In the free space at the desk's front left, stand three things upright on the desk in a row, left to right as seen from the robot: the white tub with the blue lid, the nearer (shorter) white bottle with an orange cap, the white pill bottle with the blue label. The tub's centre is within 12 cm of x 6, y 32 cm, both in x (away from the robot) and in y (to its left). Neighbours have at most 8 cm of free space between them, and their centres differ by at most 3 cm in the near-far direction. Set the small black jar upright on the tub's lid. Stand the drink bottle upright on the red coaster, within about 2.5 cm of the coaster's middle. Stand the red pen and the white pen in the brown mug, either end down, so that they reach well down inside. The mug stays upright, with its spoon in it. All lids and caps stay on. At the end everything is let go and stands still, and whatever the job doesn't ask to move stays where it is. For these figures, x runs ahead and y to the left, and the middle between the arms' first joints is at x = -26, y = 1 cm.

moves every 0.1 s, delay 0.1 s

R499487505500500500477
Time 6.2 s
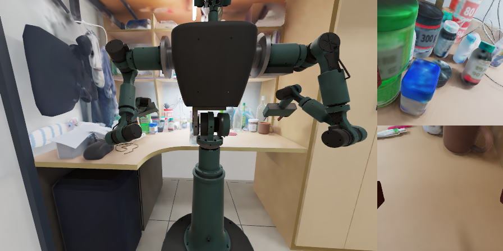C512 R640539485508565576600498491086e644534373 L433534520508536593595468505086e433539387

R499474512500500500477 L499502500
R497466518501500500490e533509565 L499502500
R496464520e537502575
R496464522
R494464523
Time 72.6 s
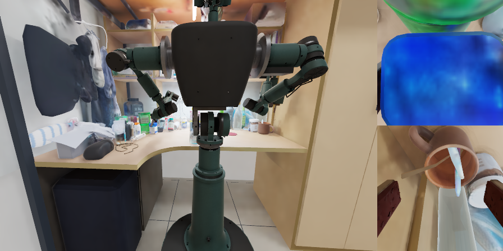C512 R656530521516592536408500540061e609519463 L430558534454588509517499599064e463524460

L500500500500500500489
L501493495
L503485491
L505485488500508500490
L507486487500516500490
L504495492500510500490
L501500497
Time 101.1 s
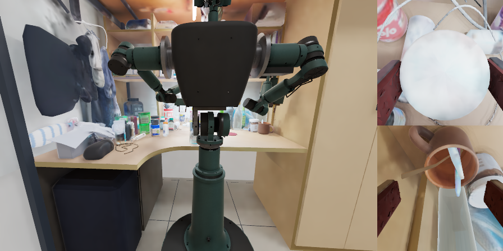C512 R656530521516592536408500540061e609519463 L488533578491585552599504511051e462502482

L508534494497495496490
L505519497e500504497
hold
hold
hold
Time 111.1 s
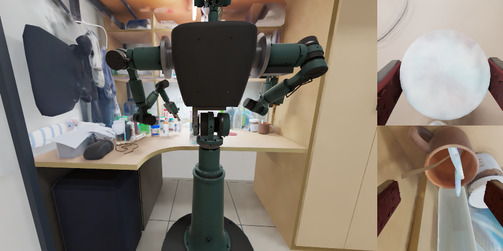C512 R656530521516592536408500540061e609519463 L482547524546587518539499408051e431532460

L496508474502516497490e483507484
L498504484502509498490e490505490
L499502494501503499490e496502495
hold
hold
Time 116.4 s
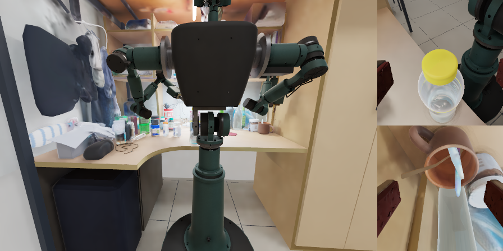C512 R656530521516592536408500540061e609519463 L507509478567553448438500421069e423520475

hold
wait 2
L508512496e503507494
L523534487e509518482
L525537484e510520479
L512518491e505510489
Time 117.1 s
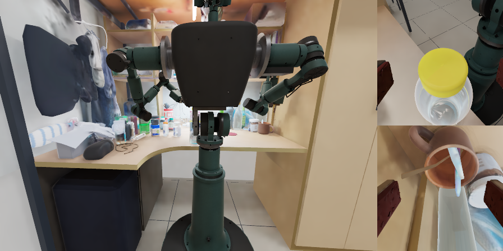C512 R656530521516592536408500540061e609519463 L512518475567553447438500422069e424523472

L503504497
hold
hold
hold
L500500500500500500460
L500500500500500500460
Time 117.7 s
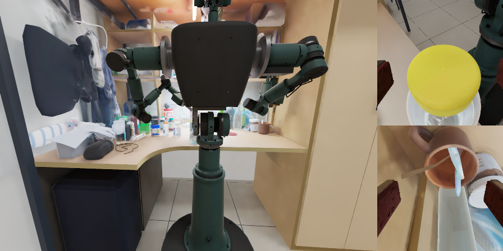C512 R656530521516592536408500540061e609519463 L514521473566553447438499422055e426526469

L500500500500500500473
L500500500500500500489
L500500500500500500489
L500500500500500500489
L504487503
L508474506
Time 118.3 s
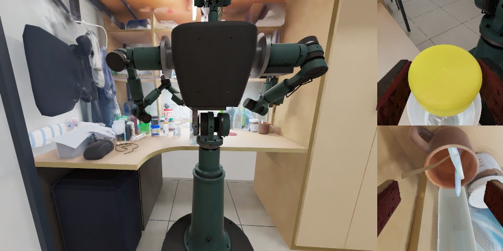C512 R656530521516592536408500540061e609519463 L515519474566553447438499422040e427524471

L515468511
L520469515
L522471517
L524471517
L524474517
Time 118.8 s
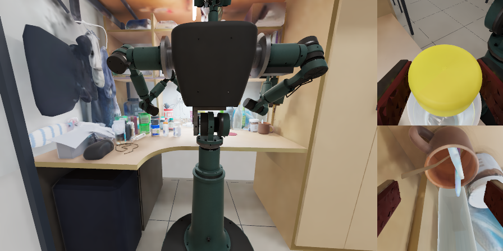C512 R656530521516592536408500540061e609519463 L524505480566553447438500422040e435515480

L525474518
L514485510
L504494502
hold
hold
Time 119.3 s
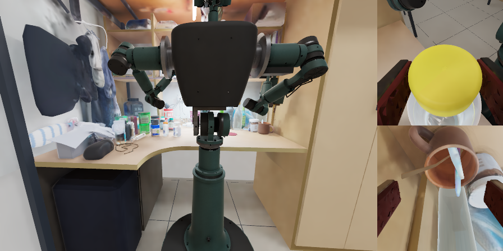C512 R656530521516592536408500540061e609519463 L532496486566553447438500422040e444505486

hold
L506501503500498500490e502500500
L521502513498493500490e509498500
L540504526495487499490e517496499
L555508537494482500490e524493499
L565513544494479501490e530490498
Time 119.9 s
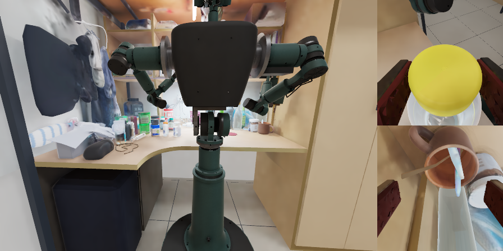C512 R656530521516592536408500540061e609519463 L547499496576550457453495412040e450504485

L567519548496478501490e533489496
L567523550498477501490e535487494
L562525547501478502490e535486493
L554525541504481502490e533485492
L544522534506484502490e529486492
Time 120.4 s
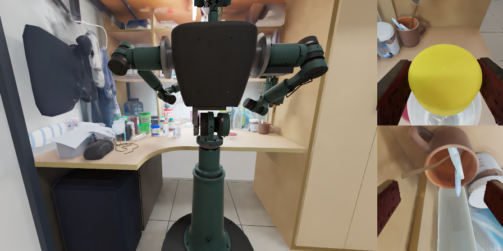C512 R656530521516592536408500540061e609519463 L578510520585551487489492401040e465498483

L534517526506487502490e524488493
L525512518505492501490e518490494
L514506510504496500490e511493496
L505502503e503499498
hold
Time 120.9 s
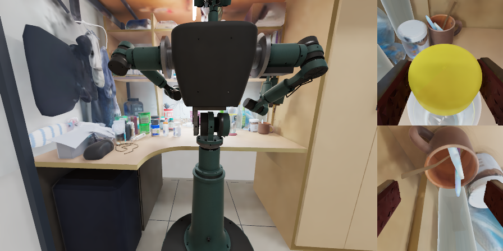C512 R656530521516592536408500540061e609519463 L592517531585553506507500400040e475493480

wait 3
L500502500
L500503500
L500503500
L499504501
L500503500499499501490
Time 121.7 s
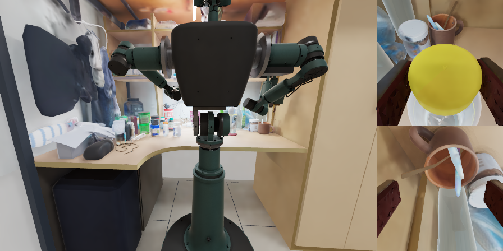C512 R656530521516592536408500540061e609519463 L592518531585553506507500400040e475493480

L500503500
L500503500
L500503500
L500504500
L500502500
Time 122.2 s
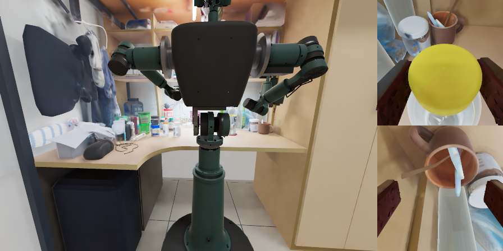C512 R656530521516592536408500540061e609519463 L592520531584553506508499400040e475494480

L500502500
L500504500
L500504500
L500500500
L500500500
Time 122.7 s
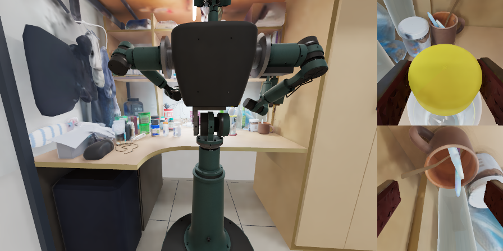C512 R656530521516592536408500540061e609519463 L592520531585553507508500400040e475494480

hold
hold
L500500500500500500530
L500500500500500500530
L500500500500500500519
hold
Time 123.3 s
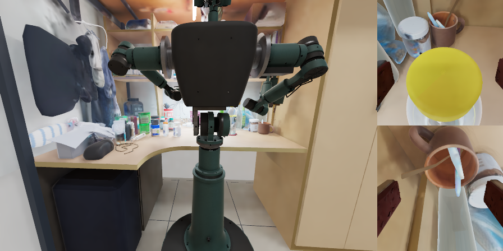C512 R656530521516592536408500540061e609519463 L592520531585553507508500400069e475494480

hold
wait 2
L491489499
L483478497
L479468493
L477462491
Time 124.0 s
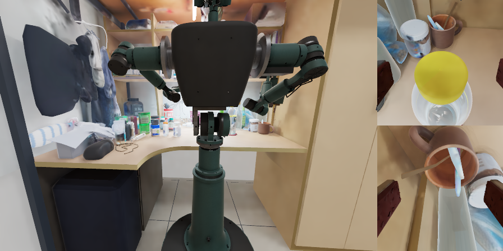C512 R656530521516592536408500540061e609519463 L587513530585553506508499400069e472496481

L479459489500500500491
L482459488500500500491
L490477492
L498495499
hold
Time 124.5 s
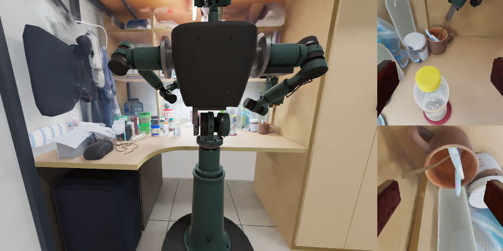C512 R656530521516592536408500540061e609519463 L579496524585552506508499400061e466496484

hold
hold
hold
hold
hold
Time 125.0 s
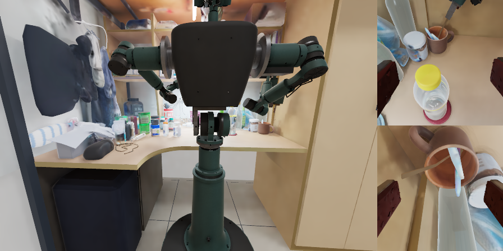C512 R656530521516592536408500540061e609519463 L579496525585553506508499400061e466496484

hold
hold
hold
hold
hold
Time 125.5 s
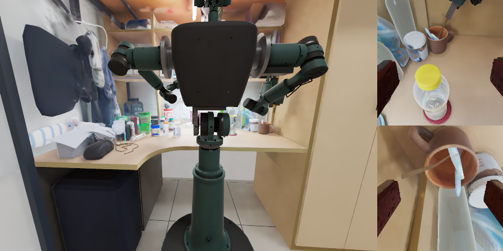C512 R656530521516592536408500540061e609519463 L579496525585553506508499400061e466496484

hold
hold
hold
hold
hold
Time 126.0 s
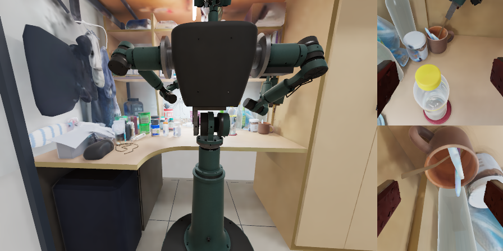C512 R656530521516592536408500540061e609519463 L579496525585553506508499400061e466496484

done
